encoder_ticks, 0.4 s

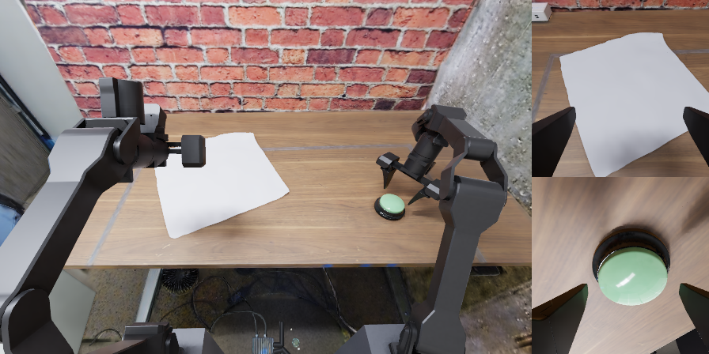R joints -18 133 118 -85 -7 35, 395 -355 65, -14 17 -98, -80 -60 1, 75. L joints 0 70 73 -44 1 1, 354 246 280, 76 -2 -65, -3 -100 -1, 86. Camera -73 37 642, 69 0 -73, -2 -100 -1
1845,3564,3389,1078,1971,2443,75,2051,2847,2883,1548,2062,2062,86

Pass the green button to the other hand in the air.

1840,3583,3395,1089,1971,2438,86,2051,2847,2883,1548,2062,2062,86
